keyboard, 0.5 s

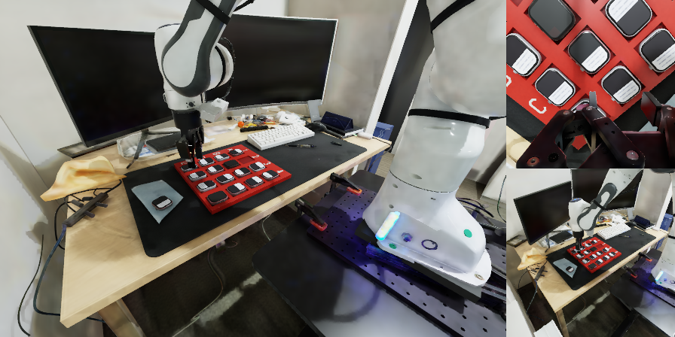R -179 302 547, 2 100 0, -15 0 -99, 56. Camera 368, 0 52 86, 100 -1 0

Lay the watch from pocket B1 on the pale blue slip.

> d32 f5 w63 q14
